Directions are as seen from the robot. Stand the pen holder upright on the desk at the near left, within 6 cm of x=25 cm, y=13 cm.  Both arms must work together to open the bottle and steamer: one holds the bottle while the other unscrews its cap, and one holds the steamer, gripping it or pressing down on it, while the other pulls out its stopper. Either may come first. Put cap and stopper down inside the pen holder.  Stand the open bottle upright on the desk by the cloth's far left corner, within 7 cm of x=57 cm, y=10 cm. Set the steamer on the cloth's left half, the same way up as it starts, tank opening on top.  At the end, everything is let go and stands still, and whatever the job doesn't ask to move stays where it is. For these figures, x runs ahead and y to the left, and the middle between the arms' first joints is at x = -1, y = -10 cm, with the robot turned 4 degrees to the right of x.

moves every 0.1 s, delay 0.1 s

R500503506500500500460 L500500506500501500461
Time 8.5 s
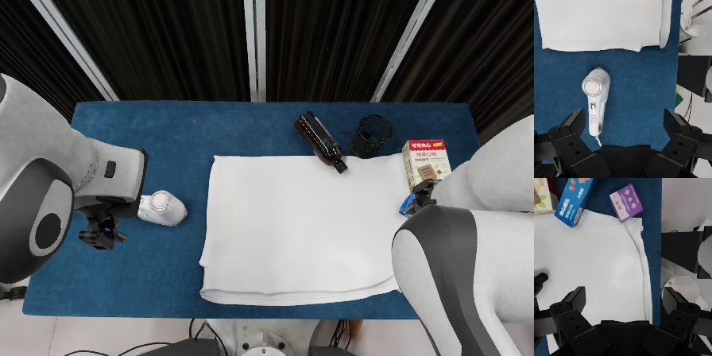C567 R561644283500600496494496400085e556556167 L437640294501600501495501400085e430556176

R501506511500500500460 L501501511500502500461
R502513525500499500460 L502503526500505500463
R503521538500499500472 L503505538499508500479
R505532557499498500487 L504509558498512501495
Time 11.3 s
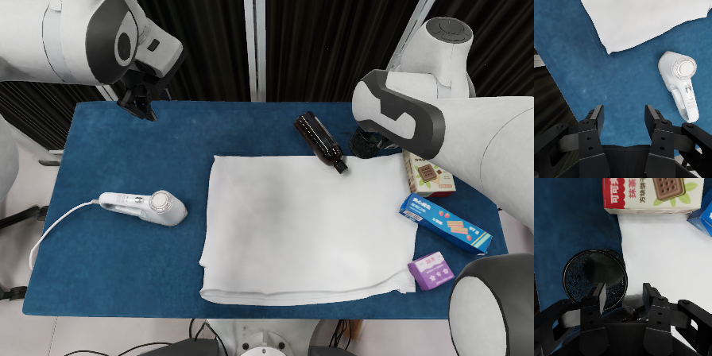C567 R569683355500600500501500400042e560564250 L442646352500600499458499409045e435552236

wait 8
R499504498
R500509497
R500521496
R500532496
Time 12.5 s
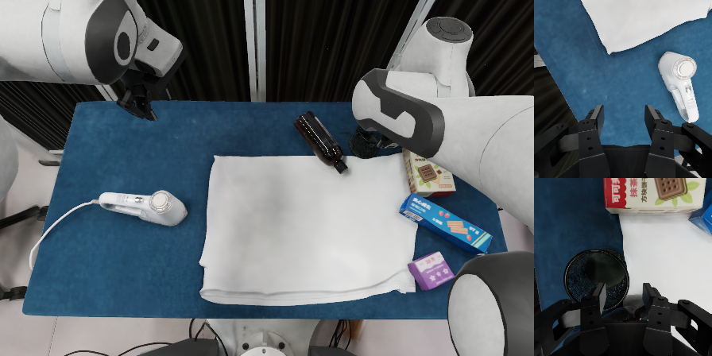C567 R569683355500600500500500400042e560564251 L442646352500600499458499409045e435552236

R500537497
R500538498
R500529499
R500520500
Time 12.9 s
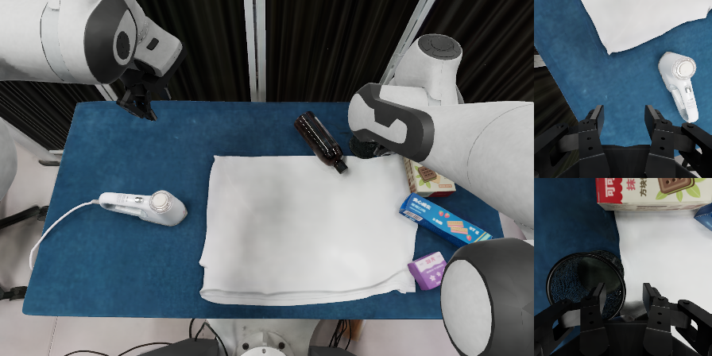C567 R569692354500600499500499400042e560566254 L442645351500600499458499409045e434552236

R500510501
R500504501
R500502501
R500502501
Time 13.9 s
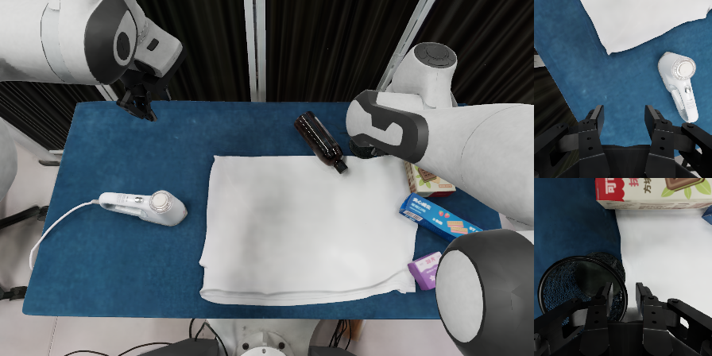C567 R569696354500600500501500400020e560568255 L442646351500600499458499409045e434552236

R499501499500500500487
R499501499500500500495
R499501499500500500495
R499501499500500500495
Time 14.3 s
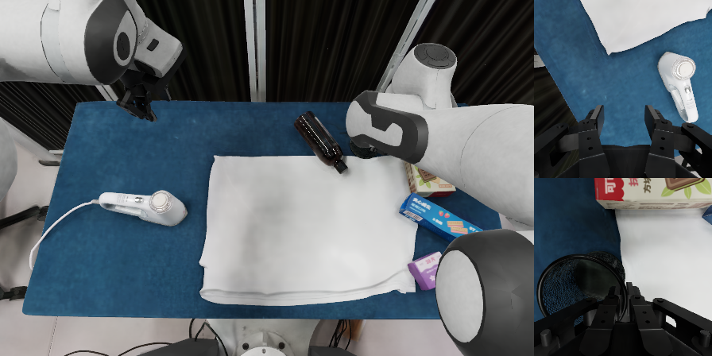C567 R569696354500600500501500400005e560567255 L442646351500600499458499409045e434552236

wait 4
R499495499
R499488499
R499473495
R498457492
R494438481
R490424470499499500495
R478425454499497500495
R469432443500496500495
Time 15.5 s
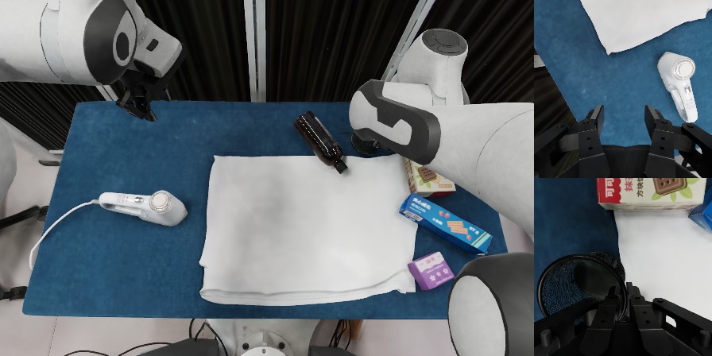C567 R567684352500600500502500400005e560562248 L442646351500600499458499409045e434552235

R454450434500494499495
R445466429500492499495
R436479427499491498495
R433487429500491498495
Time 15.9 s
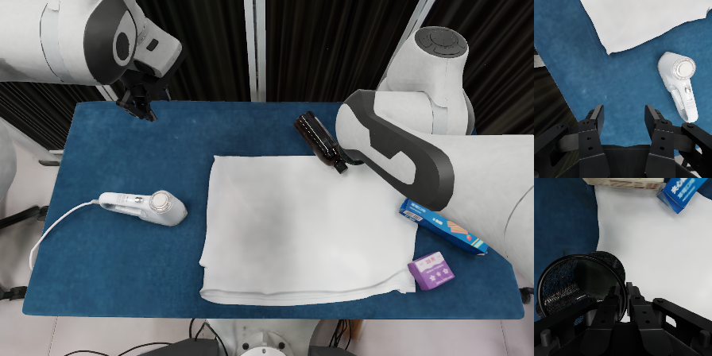C567 R553671336499600500510500401005e557553231 L442645351500600499458499409045e434552235

R432490433501491498495
R433490436502491499495
R433490438502491499495
R433490440502491499495
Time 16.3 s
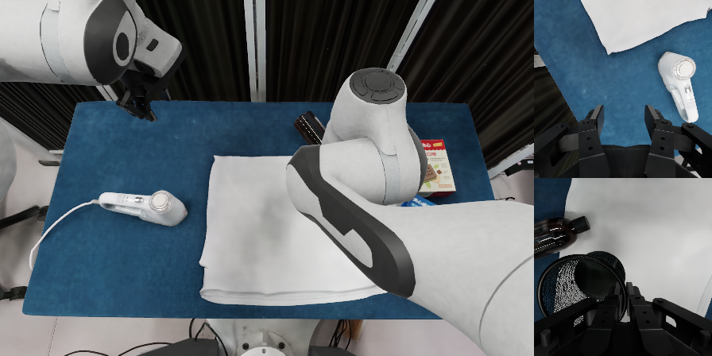C567 R527672315499600498525498403005e553550217 L442646351500600499458499409045e434552235

R431492445502490499495
R429494449502489500495
R426499455502487500495
R424502460502485500495
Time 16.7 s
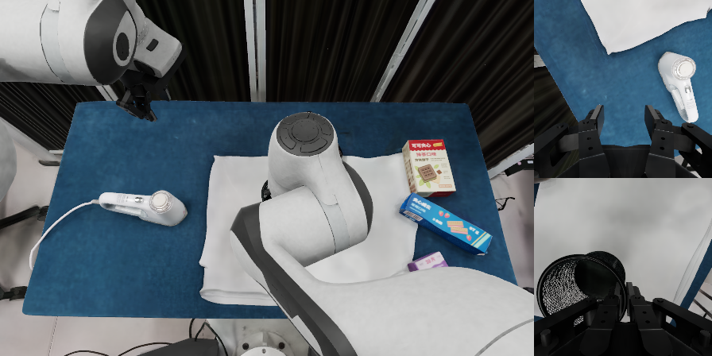C567 R507673301500600498537498407005e550549210 L442646351500600499458499409045e434552235

R422506465502484500495
R419510469501483500495
R417515472500483500495
R414518476500483500495
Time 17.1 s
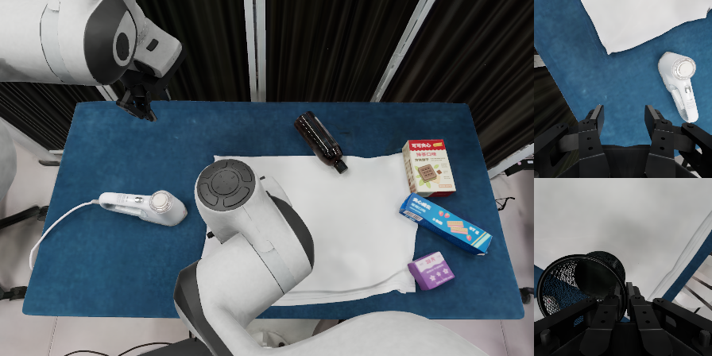C567 R484675287500600500555500416005e547549210 L442646351500600499458499409045e434552235

R417523479500485499495
R419527480500487499495
R429531483500491499495
R437534485500494499495
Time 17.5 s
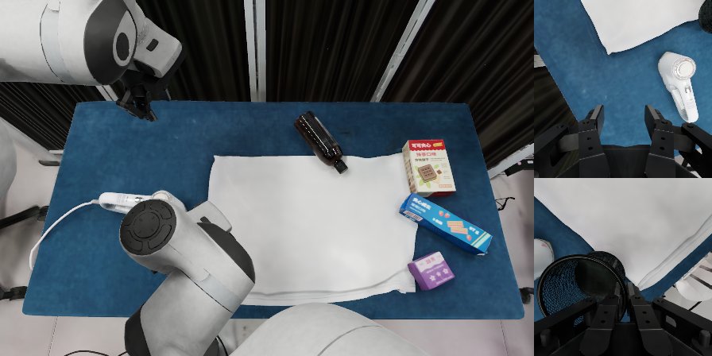C567 R458683276499600500570501428005e538553220 L442646351500600499458499409045e434552235

R452534490
R462532494
R475525500
R483518506
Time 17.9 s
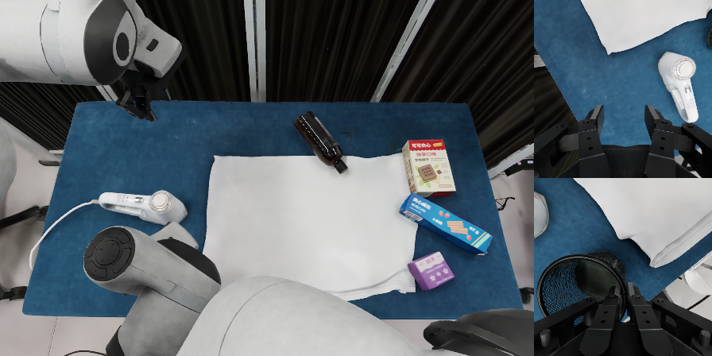C567 R447692270499600499572500431005e531557229 L442646351500600499458499409045e434552235

R490510510
R493505512503502499495
R495504511502502499495
R495504510
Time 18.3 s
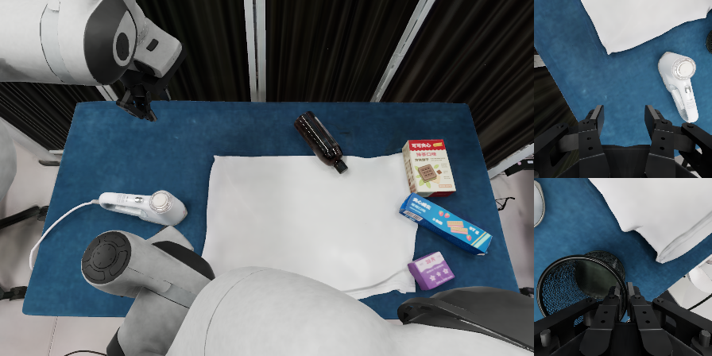C567 R445695270499600498572500431005e529559232 L442646351500600499458499409045e434552235

R496504510
R496504510
R496504509
R496504508
R497504505
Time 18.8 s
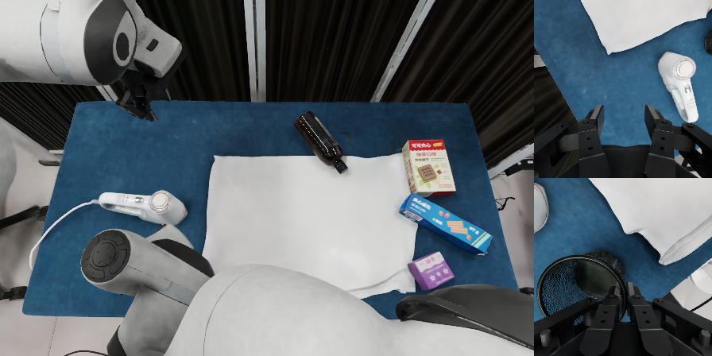C567 R444695272499600500571501430005e528560233 L442646351500600499458499409045e434552235

R499504502
R500504500
R502503498
R502503498
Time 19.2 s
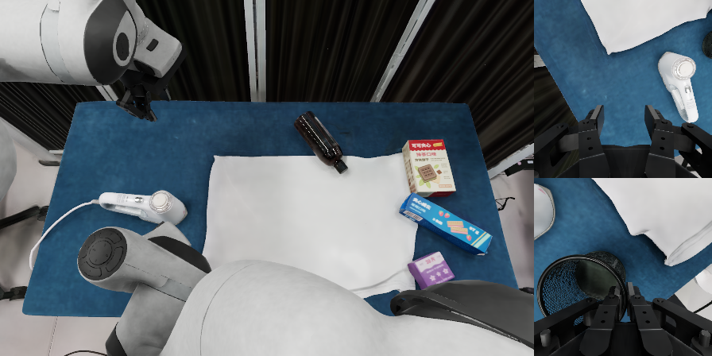C567 R443695273499600501571501430005e528560234 L442646351500600499458499409045e434552235

R502503498
R502503498
R502503498
R502503498
R502503498
R502503498
R502503498499500499523
R502503498499500499523
R502503498499500499523
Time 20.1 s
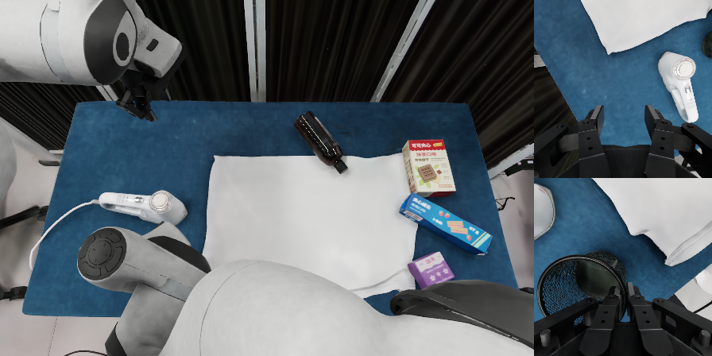C567 R443696273499600500571501430011e527561234 L442646351500600499458499409045e434552235

R501501499500499499512
R499495500
R499492501
R500491500
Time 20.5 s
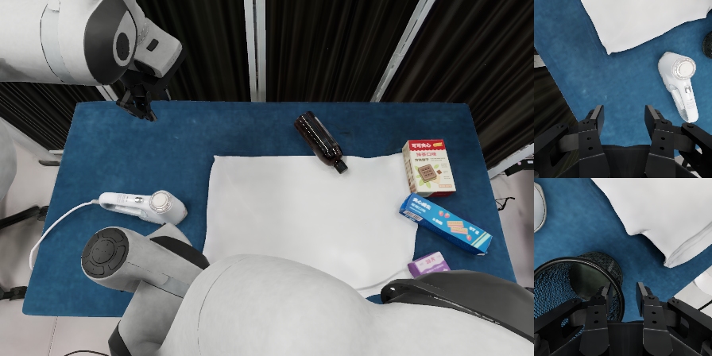C567 R444698272500600499571499430028e526562235 L442646351500600499458499409045e434552235

R502492500
R504494499
R504494499
R504495499
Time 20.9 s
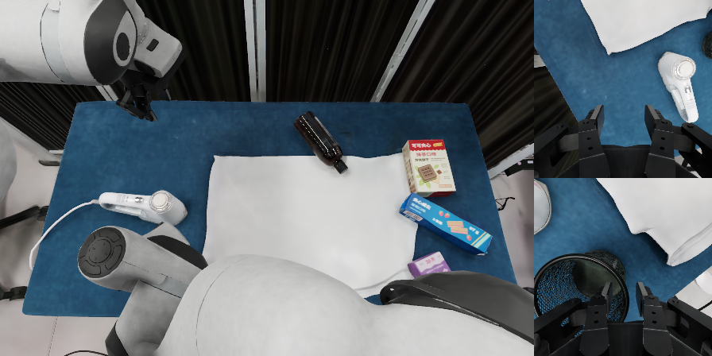C567 R443697273500600499571500430028e526562235 L442646351500600499458499409045e434552235

R504496499
R504491498
R504487497
R505474499
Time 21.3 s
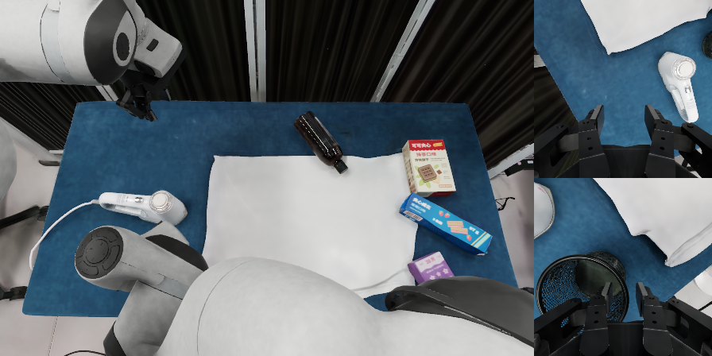C567 R443695273500600501572500430028e527560234 L442646351500600499458499409045e434552235

R505462500
R514452508
R522446516
R536453530499494501500
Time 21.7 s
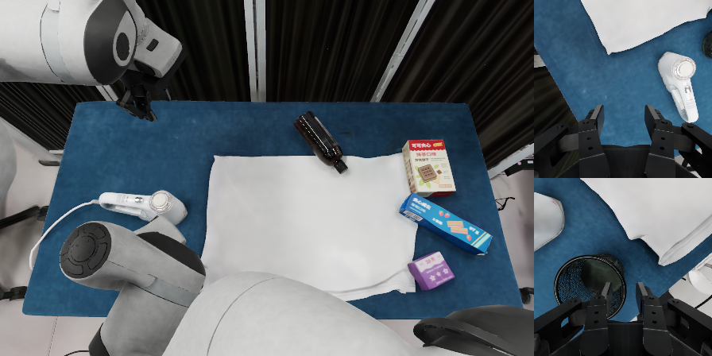C567 R446683275502600502571500429028e532556227 L442646351500600499458499409045e434552235

R547463539500491501500
R557482548500485501540
R564496553501480501540
R567506556501475501540
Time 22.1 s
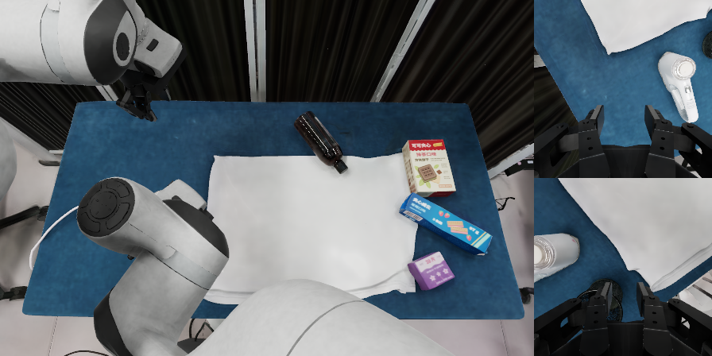C567 R461672290503600505579501439040e540552221 L442646351500600499458499409045e434552235

R566511557502472502540
R563512558504470503533
R563512559505469502522
R563511560506469502510
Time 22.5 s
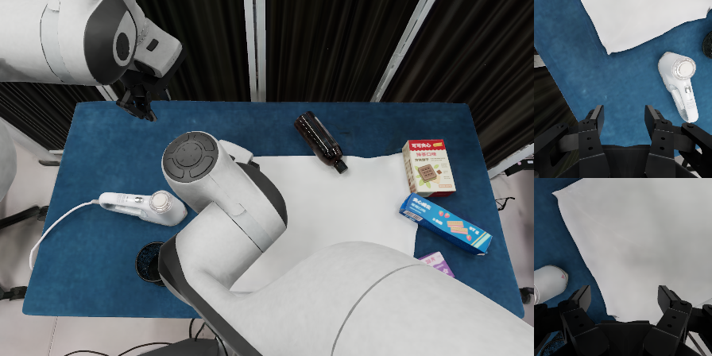C567 R480674306502600508592502460079e544552222 L442646351500600499458499409045e434552235

R563511561506468501500
R562512562506468500500
R561515564506468500500
R560519566506468501500
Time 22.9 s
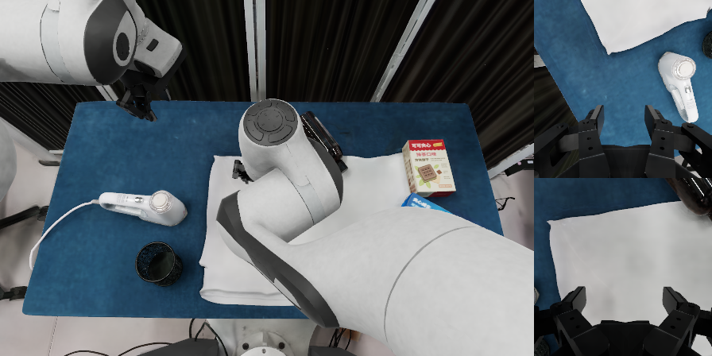C567 R502674323499599515599502490085e548552225 L442646351500600499458499409045e434552235

R558521569506468501500
R556523570505469502500
R553525571504471502500
R547528567503475502500
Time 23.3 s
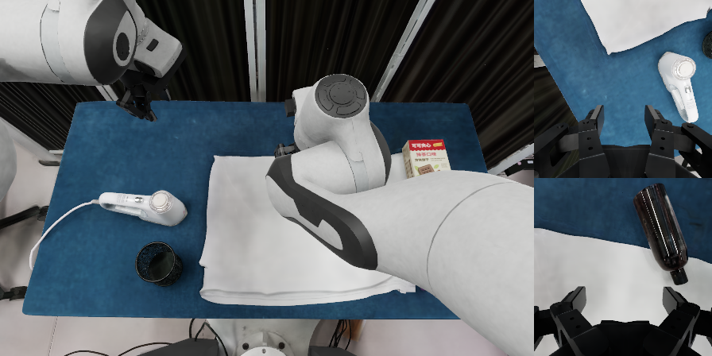C567 R523676339496598520598499522085e552554232 L442646351500600499458499409045e434552235

R541530563503480503500
R529531552502486504500
R520531543502490504500
R509528533502493504500
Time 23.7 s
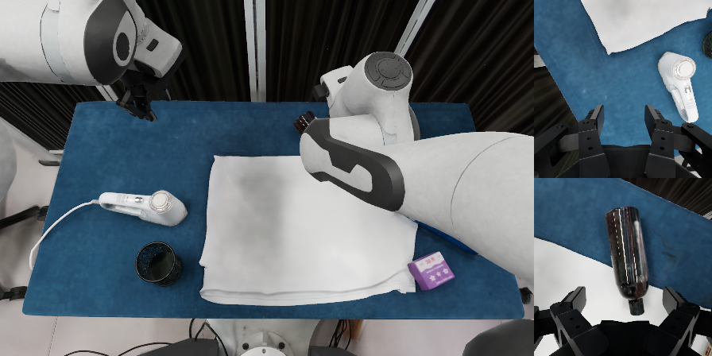C567 R539682355493598521591498541085e557559244 L442646351500600499458499409045e434552235

R503523525501496504500
R499518519501497504500
R497513515501498504500
R498511512501498504500
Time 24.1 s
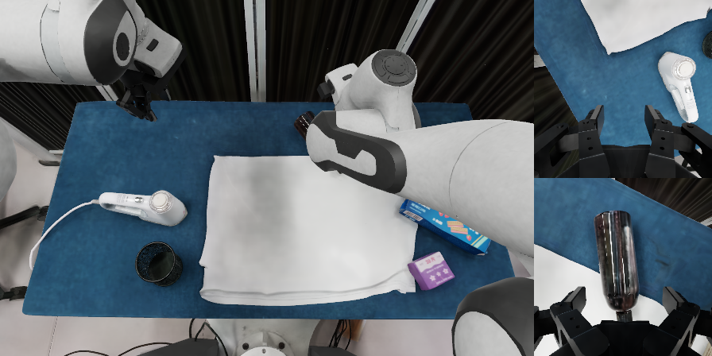C567 R541685358492598521590498543085e559562248 L442646351500600499458499409045e434552235

R498510511501498503500
R498511511501498503500
R498511511501498503500
R498511510501499503500
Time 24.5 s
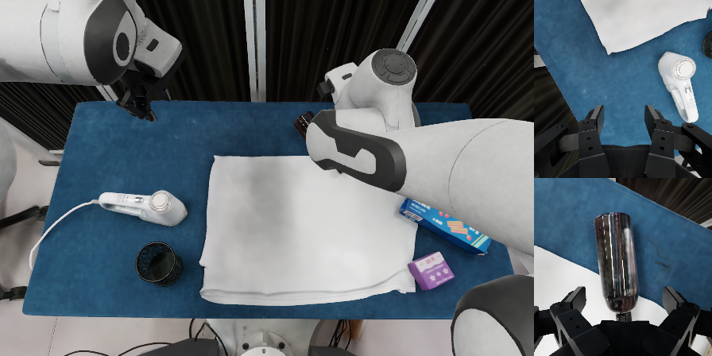C567 R540685359492597521590498543085e559563249 L442646351500600499458499409045e434552235

R499509508
R500506505
R499501502
R499498500
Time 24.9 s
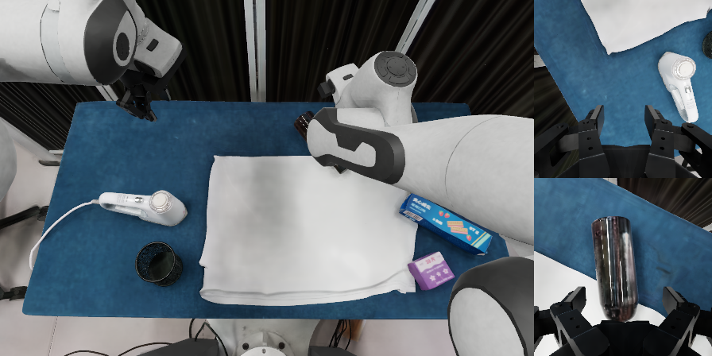C567 R540689361489597521590500544085e560565252 L442646351500600499458499409045e434552235

R499496498
R500496497
R501497497
R501497497
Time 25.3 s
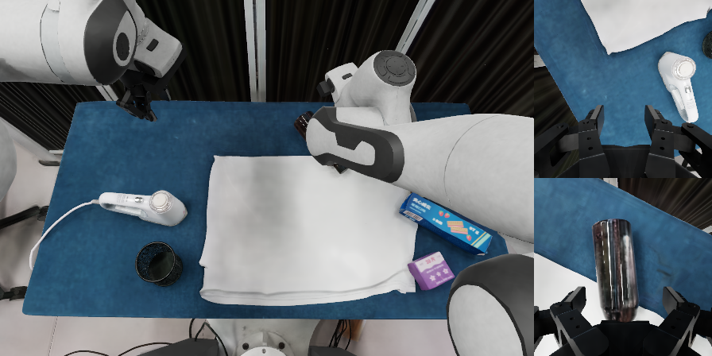C567 R540688362489597522590500544085e560565252 L442646351500600499458499409045e434552235

R501497497
R501497497
R501497497
R501497497
R501497497
R501498496
R501500496
R501501496
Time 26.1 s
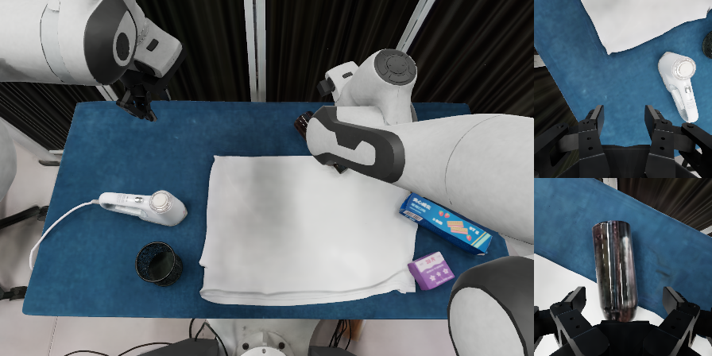C567 R540687362489597522590500544085e560565252 L442646351500600499458499409045e434552235

R501501497
R501501498
hold
hold
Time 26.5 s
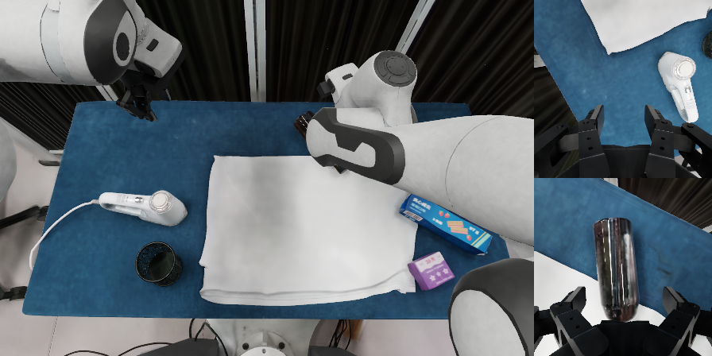C567 R540688361489597522590500544085e560564251 L442646351500600499458499409045e434552235

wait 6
R498504498500497500500
R497508496500494500500
R494521496500490500500
R491533498500488501500
R489546504501490501500
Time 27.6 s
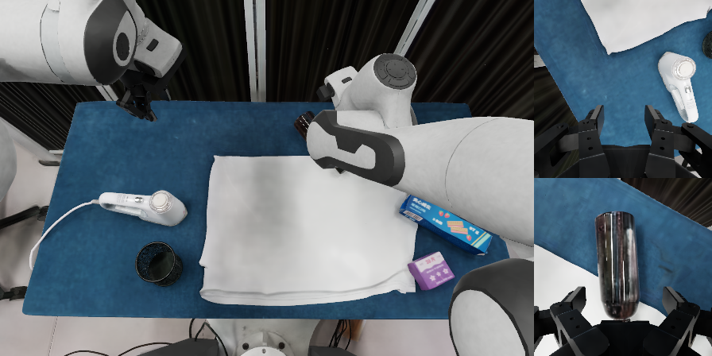C567 R540690359489597520588500548085e560565252 L442646351500600499458499409045e434552235

R488556512502493502500
R490555516502495502500
R491550518502496501500
R493536519502497501500
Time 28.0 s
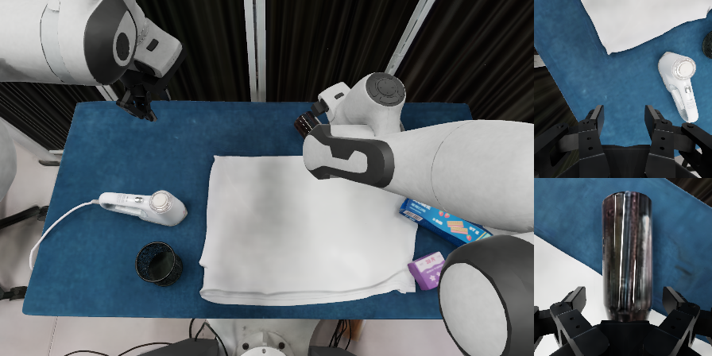C567 R538703357487597519585501553085e561570258 L442646351500600499458499409045e434552235

R494524520502497500500
R496515518503497499500
R498510516503497499500
R498509514503497499500
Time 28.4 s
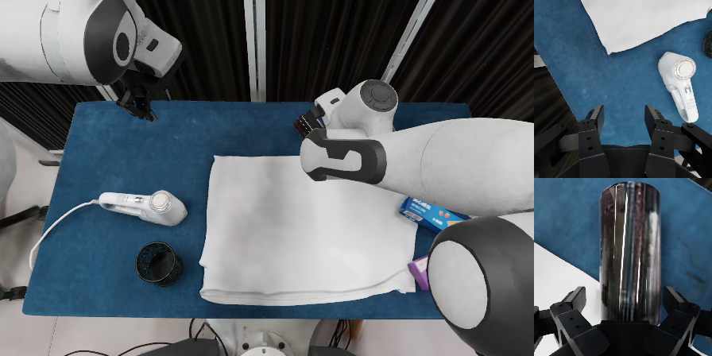C567 R537707359486597518585502553085e561573261 L442646351500600499458499409045e434552235

R499509513503498499500
R499510513502498499500
R499510513502498499500
R498510511502498500460
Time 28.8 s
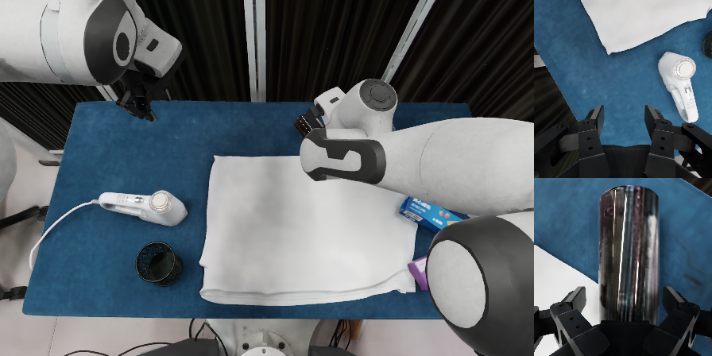C567 R537707360487597519584501554085e561574262 L442646351500600499458499409045e434552235

R498509509501499500460
R498506505501500500460
R499502502500500500460
R500500500500501500460
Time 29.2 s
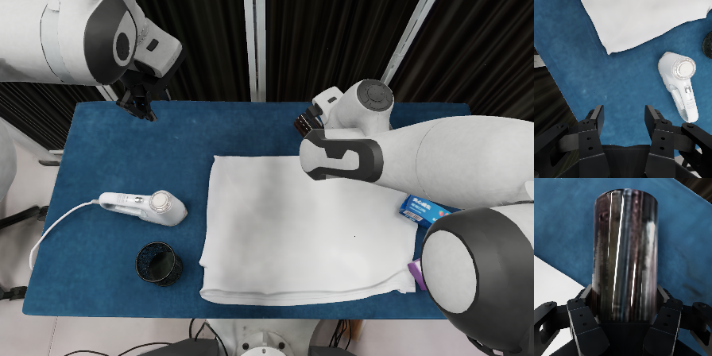C567 R536709363487597520583500555061e561576264 L442646351500600499458499409045e434552235

R500501498500501500460
R500501498500501500460
R500501498500501500460
hold
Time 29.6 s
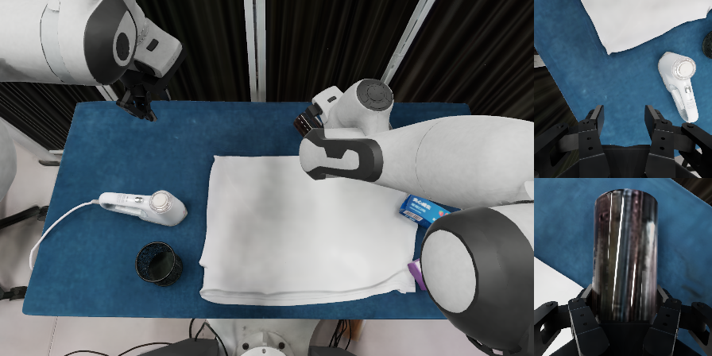C567 R536709363487597520583500555061e561576264 L442646351500600499458499409045e434552235

R500501498
R500501498
R500501498
R500496498
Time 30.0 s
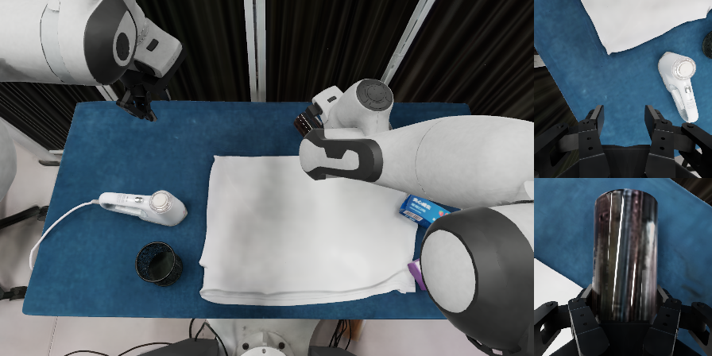C567 R536709363487597521584500555061e561576264 L442646351500600499458499409045e434552235

R500492498
R497482497497502502490
R494472496495505503490
R487459494489510506490
R481447493485514509490
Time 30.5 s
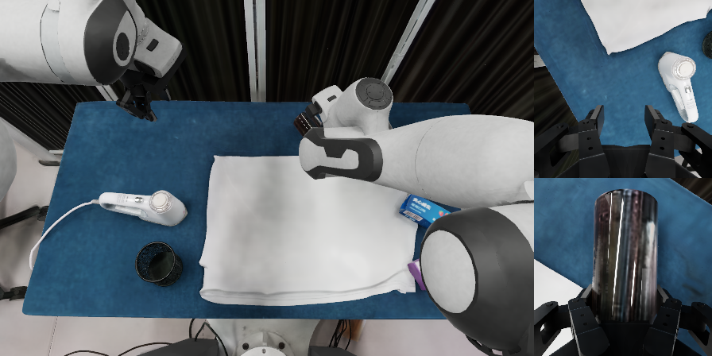C567 R536708363487597519585502552061e561576264 L442646351500600499458499409045e434552235

R471443492480519512490
R464445491477523514490
R456456489475525516490
R451466489474526517490
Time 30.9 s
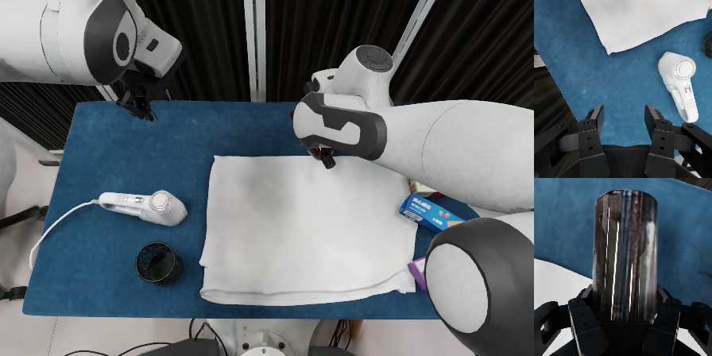C567 R527696360478597501594521527061e560574262 L442646351500600499458499409045e434552235

R447475490474526518490
R443482493474525518490
R441486496474525519490
R439486498474525519490
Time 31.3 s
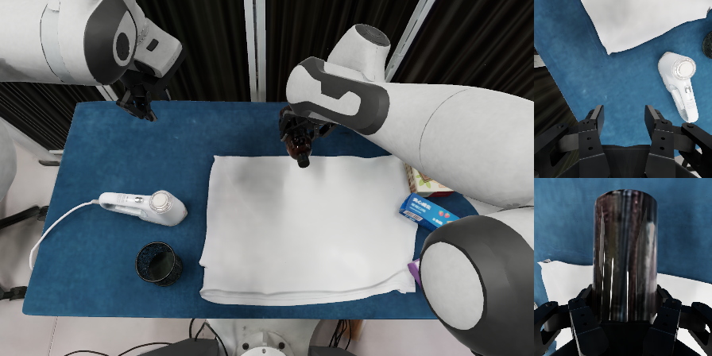C567 R515692357464592487593536497061e560575263 L442646351500600499458499409045e434552235

R439484499474525520490
R439481499475525520490
R439479498475525520490
R439477497475525520490
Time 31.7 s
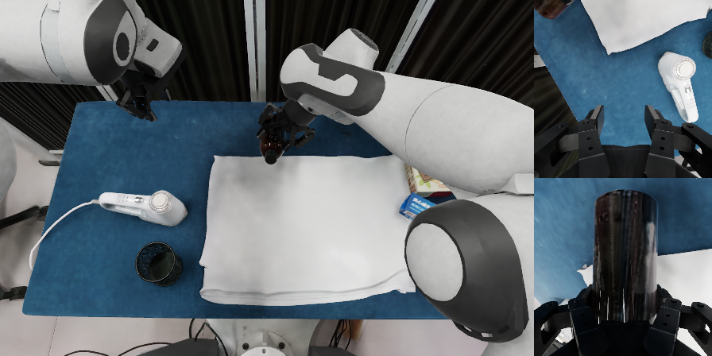C567 R499693355445581478581544461061e559582269 L442646351500600499458499409045e434552235

R439475497475525520490
R440473497475525520490
R441472498475525520490
R442472499476526520490
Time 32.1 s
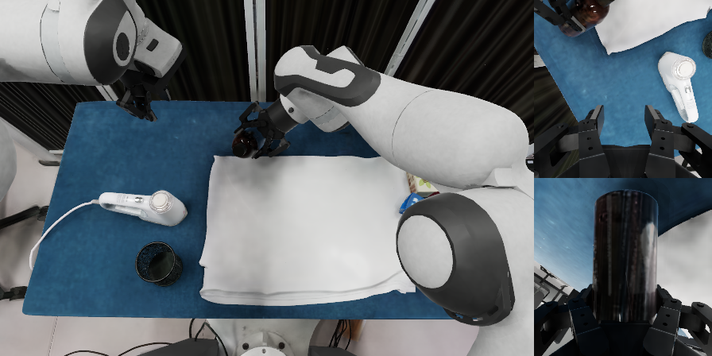C567 R482692353427565477559540430061e559587272 L442646351500600499458499409045e434552235

R443473499476526520490
R443474497476527520490
R445474496476526520490
R446474495476526519490
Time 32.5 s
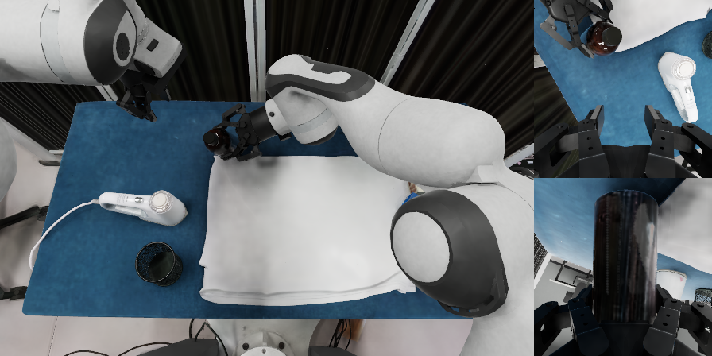C567 R465690353413547486529527408061e558590274 L442646351500600499458499409045e434552236

R449475496479523517490 L500503500
R452476497482521516490 L500505500
R457479499486516514490 L500511500
R461482501490513512490 L500516500
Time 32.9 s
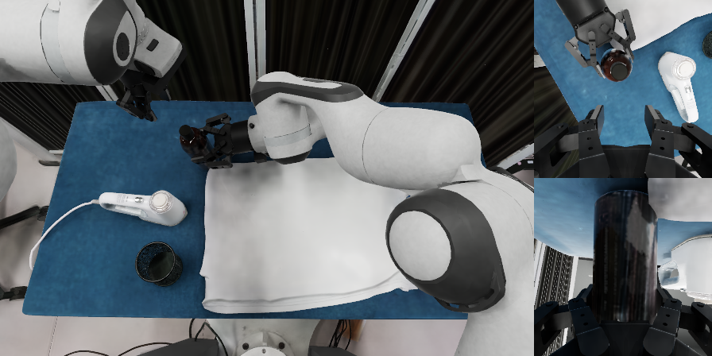C567 R451689351406533499504507400061e557593275 L442646351500600500458500409045e434552236

R468485504494508509490 L500520499
R473486506498506508490 L500522498
R479486508500504506490 L500519498
R482487508501503505490 L500515498
